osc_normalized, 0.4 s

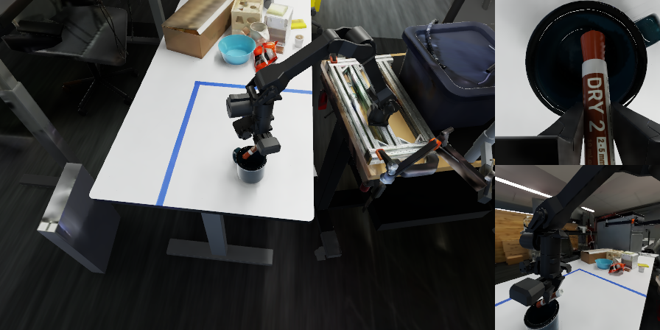R 401 169 136, 6 8 -99, 43 -90 -5, 15. Camera 372 798 909, 6 -58 -81, -99 -10 0

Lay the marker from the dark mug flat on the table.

[0.009, -0.134, 0.289, 0.114, -0.346, -0.066, 1.00]
